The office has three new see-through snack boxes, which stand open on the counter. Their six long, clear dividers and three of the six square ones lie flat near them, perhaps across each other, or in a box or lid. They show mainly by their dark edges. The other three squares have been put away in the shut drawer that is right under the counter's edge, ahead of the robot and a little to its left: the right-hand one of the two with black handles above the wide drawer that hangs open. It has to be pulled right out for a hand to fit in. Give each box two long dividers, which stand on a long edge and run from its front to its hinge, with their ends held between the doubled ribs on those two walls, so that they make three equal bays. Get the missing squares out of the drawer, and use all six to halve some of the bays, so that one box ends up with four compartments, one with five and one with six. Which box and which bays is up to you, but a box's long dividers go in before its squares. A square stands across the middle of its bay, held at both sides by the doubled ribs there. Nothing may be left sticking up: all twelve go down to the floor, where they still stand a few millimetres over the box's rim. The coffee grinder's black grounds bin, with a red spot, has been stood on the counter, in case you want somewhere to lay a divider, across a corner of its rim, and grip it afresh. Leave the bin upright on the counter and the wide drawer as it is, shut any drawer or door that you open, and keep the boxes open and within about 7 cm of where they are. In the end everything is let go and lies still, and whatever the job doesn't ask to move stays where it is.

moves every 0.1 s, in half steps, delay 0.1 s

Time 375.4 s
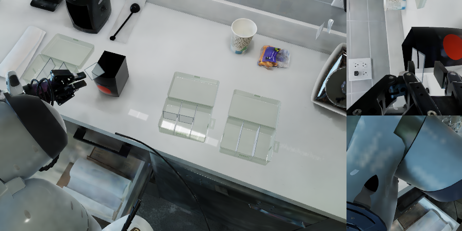C563 R433711388581515557489599489030e434610288

R486502520527496473500
R489490518518496487500
R490482516514498495500
R493476514511496498500
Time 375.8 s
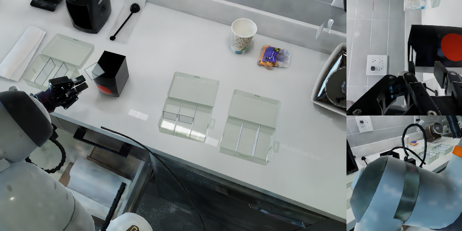C563 R432714389582502557500600496030e426617294

R494478511510496499500
R494482508510496499500
R495486504507496499500
R496492501
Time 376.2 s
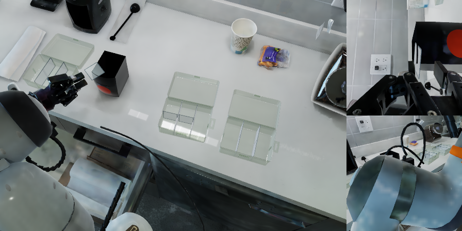C563 R431712391581500558500600500030e426618294

R499496498
hold
hold
R503500497
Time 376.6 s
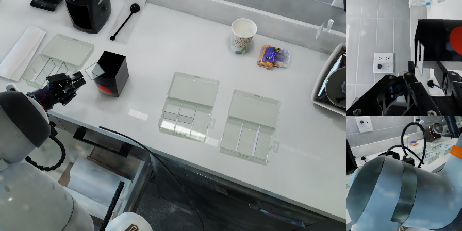C563 R431712391581499559501600501030e425618294

R503500497
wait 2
R512500505
R521500511
R527500519
R530502522
R526504520
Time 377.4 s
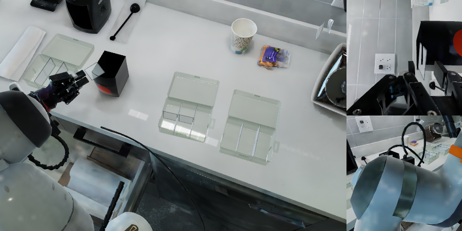C563 R434711392581497559503600502030e426618294

R521508518
R513510512497500505500
R508510509497498505500
R504510507495498507500
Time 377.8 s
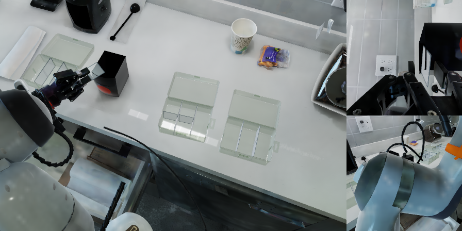C563 R436710394581496558503600503030e426618295

R501510507495498507500
R502510506495498507470
R502510506497498505470
R502506506497500505473
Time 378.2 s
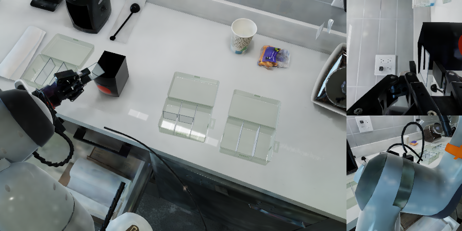C563 R436711394581497559502600502018e427617295

R503502503498500504483
R501500502500500503492
hold
hold
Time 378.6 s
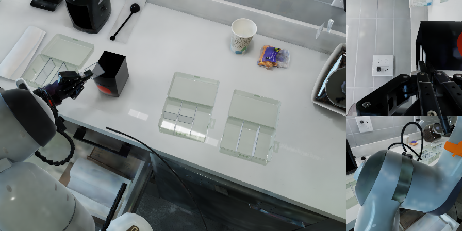C563 R437711395581499559500600501001e427617295

R497502497
hold
hold
hold
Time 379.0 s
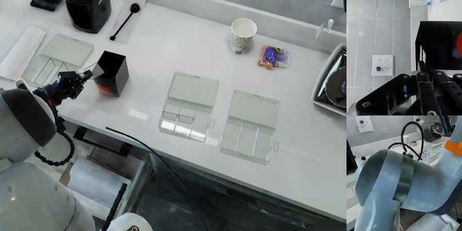C563 R436712395581499559500600501001e428616294

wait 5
R489480491
R477460483
R457436487498500501499
R442416495495498504499
R405432519483494515499
R372454543474488525499
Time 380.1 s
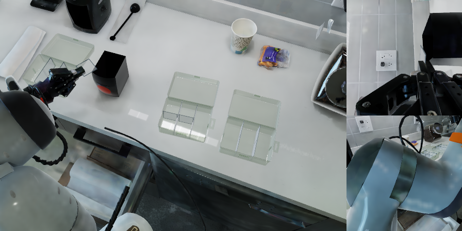C563 R429703395579502562497600501001e429614291

R365482552459480541499
R370498555447474552499
R386504552441468557499
R397500553439466561499
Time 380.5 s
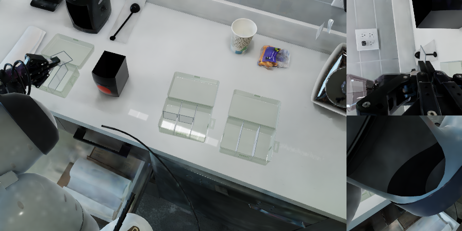C563 R408703402566534567475594478001e434609288

R399498551439464561499
R396498548441462563499
R392504547439462561499
R392508547441460560499
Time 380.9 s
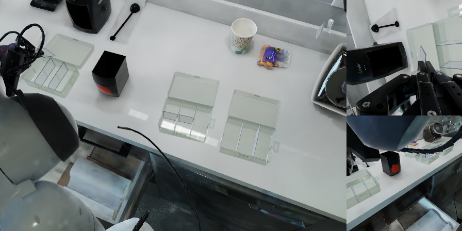C563 R393702408536571560453569445001e442606287

R401514544438460557499
R406522545437458555499
R416532544436460551499
R422538544436460548499
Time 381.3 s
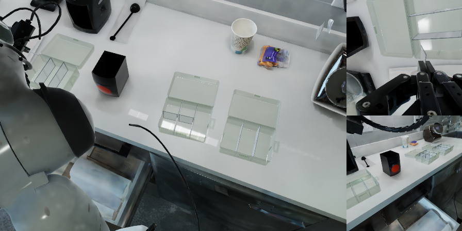C563 R382702411503593537450533420001e446608293

R441548536445466537499
R450550528454470530499
R466554516468480518499
R478552506477486507499
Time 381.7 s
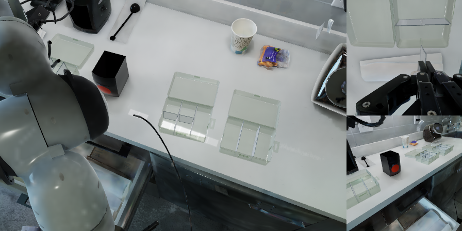C563 R379707414485598514458507409001e448615303

R484544500486490502499
R488536495489492499499
R490530495492494499499
R495526497492496499499
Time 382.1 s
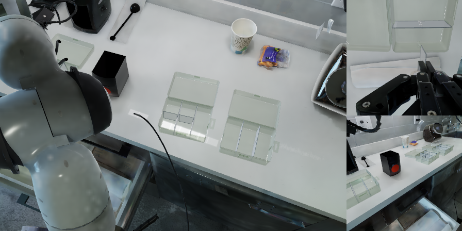C563 R379712413485598510460503408001e448618307

R495526497493496498499
R497526497493496498499
R497526497493496498499
R499526498493496498499
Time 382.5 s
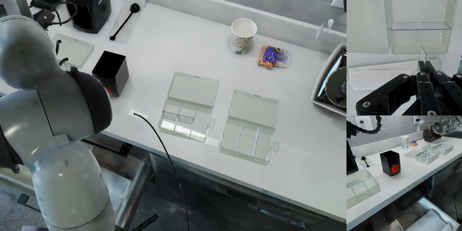C563 R379713413486599509460502408001e448618307

R499522498493496498499
R499520498495496497499
R498518501496496498499
R498518501496496498499
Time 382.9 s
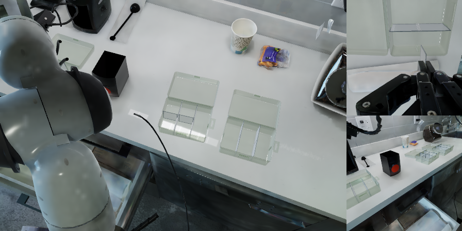C563 R379714413486599508460502408001e448619308

R498518501496496498499
R497516503496496498499
R494510502
R491504505
R491500502
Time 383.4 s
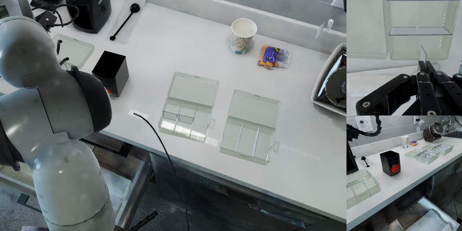C563 R379716413487599506462501408001e448620309

R496498501
R497496500
hold
hold
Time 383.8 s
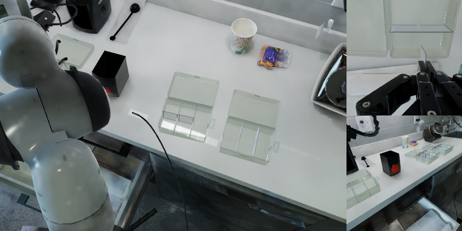C563 R379716413487599506462501407001e447621309

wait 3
R505504496
R506508495
R509512495
R510514494500500497499
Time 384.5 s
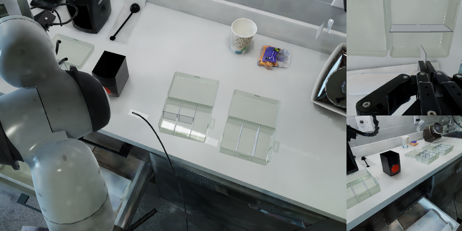C563 R379716413487599506462500407001e447621309

R511516491
R511516491
R511516491
R512514492
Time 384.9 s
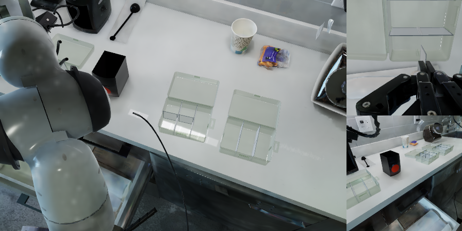C563 R380718413487599505462500408001e447621310

R510512494503498497499
R509512495
R507508496
R506506498
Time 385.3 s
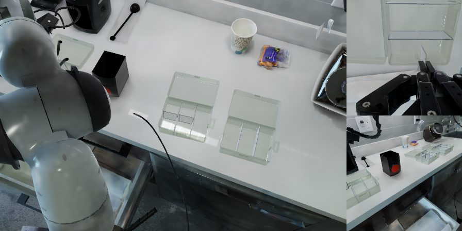C563 R380719412488599504463499407001e447621310

R504504499
R504504499
R504504499
R506502500
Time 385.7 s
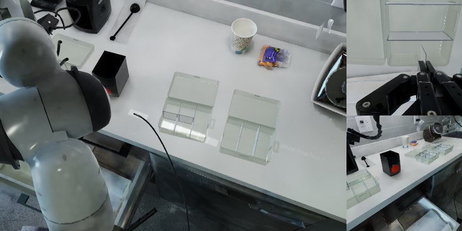C563 R380720412488599505463500407001e447621310

R507498499
R507494499
R506492498
R504494499
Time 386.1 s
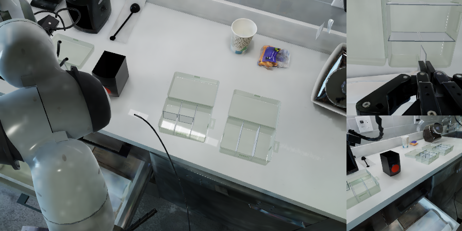C563 R381720412488599506463501407001e447620309

R503496497
hold
hold
hold
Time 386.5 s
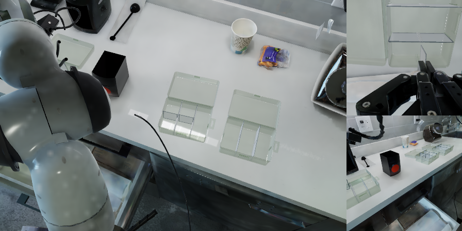C563 R381719412489599506463502407001e448620308

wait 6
R498502501
hold
R500502503
R501502502
hold
R503502500
hold
R503502497
R503502497
R503502495
R503500495
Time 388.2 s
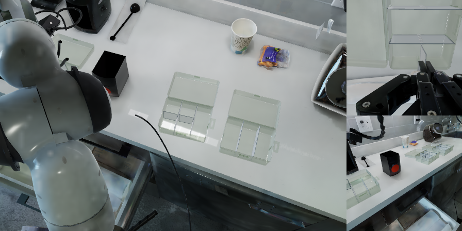C563 R382720412489599506462502407001e448620309

R503500495
R505498496
R505498496
R505498496
R503498495
R503498495
R503498495
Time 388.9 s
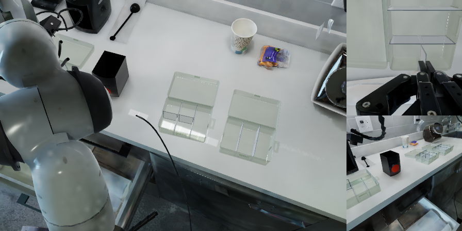C563 R383720412488599506462501407001e448619308

R503498497
hold
hold
hold
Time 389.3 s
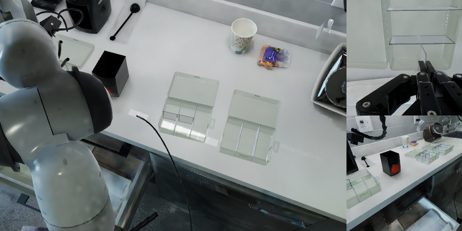C563 R383720411489599506462502407001e448619308

hold
hold
R500500500
R499500498
R500500497
hold
hold
R500500497
R503500497
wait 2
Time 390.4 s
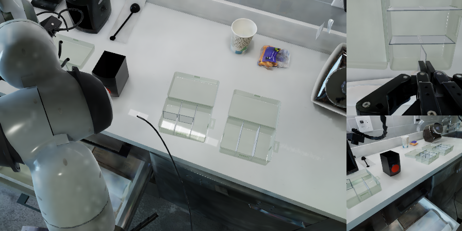C563 R383720411489599506463502407001e449619308

R503500500
R502500499
R502500499
hold
hold
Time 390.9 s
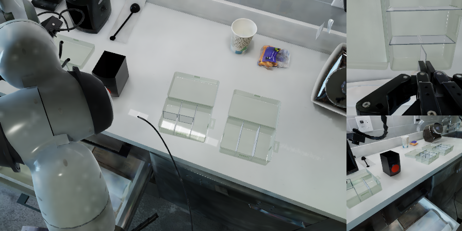C563 R384720411488599506463501407001e449618308

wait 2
R502500499
R500500497
R502500496
R502500496
hold
R502500499
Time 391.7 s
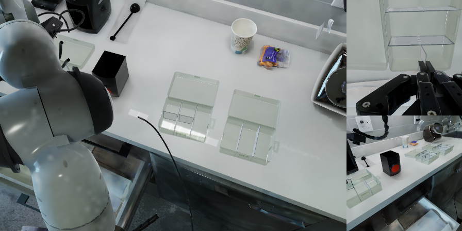C563 R384720410488599506463501407001e449618307

hold
R503500500
R504500502
R504500502
R504502502
hold
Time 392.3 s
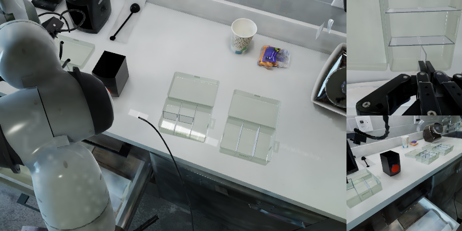C563 R385720410488599506463501407001e449618307

R503502500
R502500499
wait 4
R502502499500496497499
R503504497499492496499
R503506497498492494499
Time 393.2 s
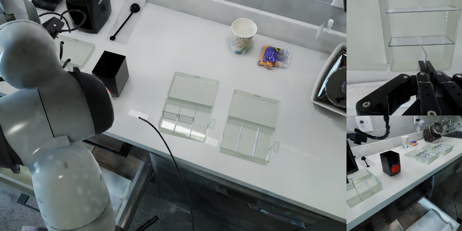C563 R385720410488599506464501407001e449618307

R503506497498494494499
R503510497498496494499
R503512497496496493499
R502514499496498493499
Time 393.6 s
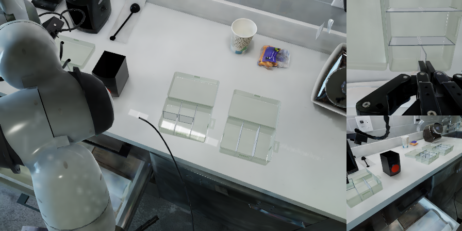C563 R385721410488599506466502406001e449618307

R502516499498498491499
R500518500498498491499
R501520502498498491499
R500518503498498491499
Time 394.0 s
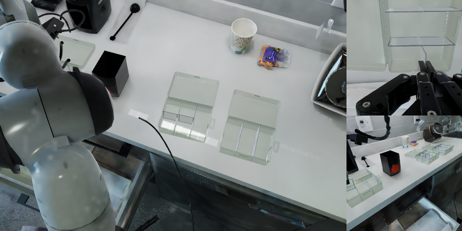C563 R385721409489599505467502406001e449618307

R501516504498500491499
R500514506496500493499
R500514506498500494499
R501512507498500494499
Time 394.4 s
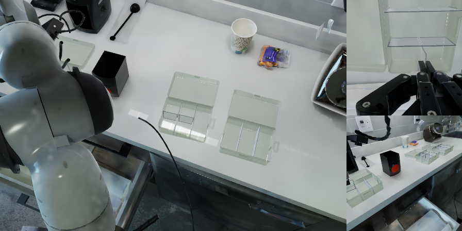C563 R385722408490599505467501406001e449618307

R499510508498500494499
R498506510
R498502510
R497500508
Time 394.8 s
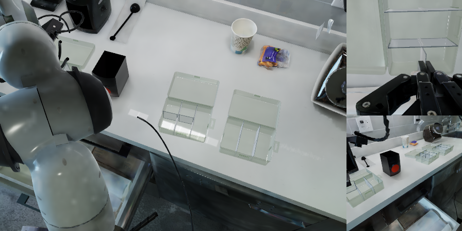C563 R385724409492600504468501405001e448619308

R498498504
hold
hold
hold
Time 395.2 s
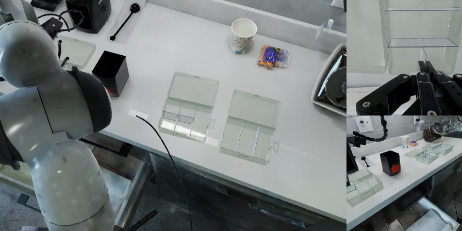C563 R385724410492600504467501406001e448620309

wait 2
R500502497
R502504496502498499499
R502508496
R502512496500498497499
R502516496
R503520497499498496499
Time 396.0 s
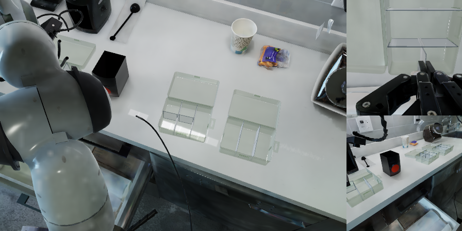C563 R385724410493600504468502405001e447620309

R503522497
R502524499499500496499
R500526500
R498526501498500494499
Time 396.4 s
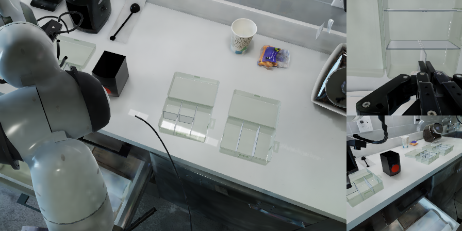C563 R385727409495600503468502405001e447621310

R498526504
R497526505
R495522507499500496499
R497518505
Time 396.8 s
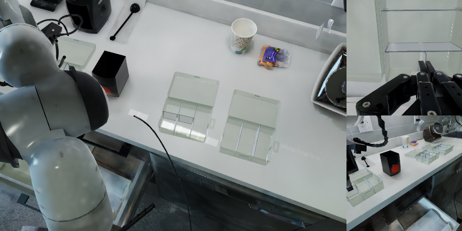C563 R385731409498600503469502405001e446623311

R497514505
R498512504
R498508504
R500504506
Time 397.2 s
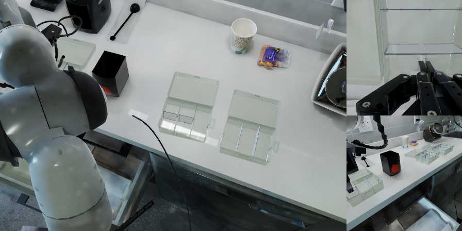C563 R385732409499600502469502405001e445624312

R498504504
R498502504
R498502504
R500502503
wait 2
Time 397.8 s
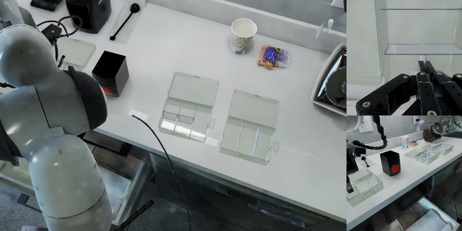C563 R385733409499600502469502405001e445624312

hold
hold
R500502500499500498521
R500502500499500498521
R500500500500500500519
